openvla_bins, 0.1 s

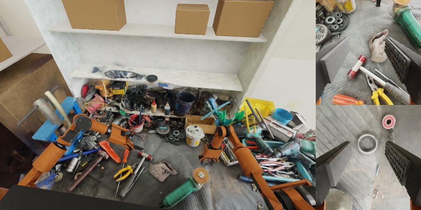R 298 358 922, 0 72 69, 100 5 -5, 48. L -91 207 798, 70 45 55, 13 68 -72, 51. Base. Head 8 44. Camera 927, 0 -72 -69

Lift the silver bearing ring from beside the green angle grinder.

128 127 129 129 128 128 175 128 128 128 128 128 128 183 128 128 128 128 128
